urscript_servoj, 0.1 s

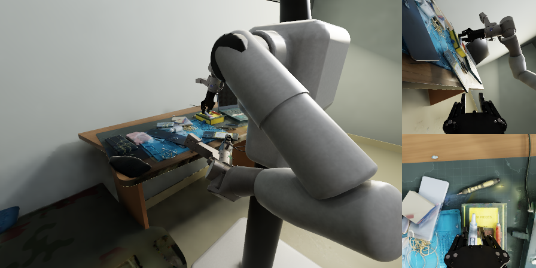R joints 75 44 -81 -87 143 37 -69, 527 -209 56, 31 4 -95, -15 -99 -8, 27. L joints 56 11 11 -122 -46 19 -39, 204 -1 48, 60 -80 -1, -33 -26 91, 31. Camera -229 549 381, 66 -63 -40, -69 -72 0
servoj([1.3058, 0.7760, -1.4135, -1.5158, 2.4956, 0.6457, -1.2033]) # right
rq_move(155) # right
servoj([0.9738, 0.1934, 0.1842, -2.1366, -0.7973, 0.3340, -0.6802]) # left
rq_move(144) # left

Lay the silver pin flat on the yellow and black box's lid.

servoj([1.3059, 0.7728, -1.4159, -1.5126, 2.4981, 0.6477, -1.2055]) # right
rq_move(153) # right
servoj([0.9467, 0.1497, 0.2277, -2.0200, -0.8758, 0.3920, -0.6980]) # left
rq_move(146) # left
